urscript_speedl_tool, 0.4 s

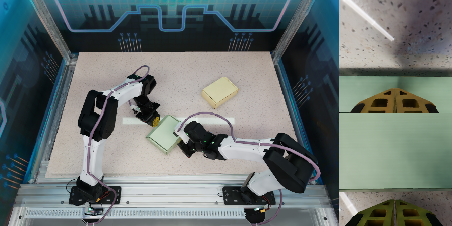R 50 910 379, -48 78 39, 63 0 78, 0. L -65 912 473, 35 89 -30, 64 1 77, 0. Camera 946, 0 86 50, 100 0 0

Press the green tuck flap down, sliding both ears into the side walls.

speedl(in_tool([0.003, 0.000, 0.006, 0.00, 0.00, 0.00]), a=5) # right
rq_move(255) # right
speedl(in_tool([-0.003, 0.001, 0.011, 0.00, 0.00, 0.00]), a=5) # left
rq_move(255) # left
